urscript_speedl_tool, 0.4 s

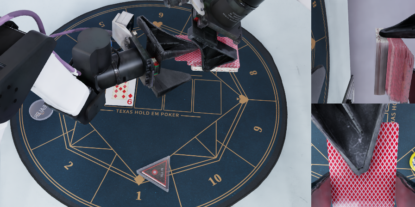R 91 585 515, -57 82 1, 2 1 100, 63. L 58 618 517, 88 7 46, 8 -100 0, 85. Camera 731, 0 83 56, 100 0 0

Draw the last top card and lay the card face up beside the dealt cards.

speedl(in_tool([0.000, -0.001, -0.001, 0.00, 0.00, 0.00]), a=5) # right
rq_move(88) # right
speedl(in_tool([0.003, -0.001, -0.001, 0.00, 0.00, 0.00]), a=5) # left
rq_move(0) # left
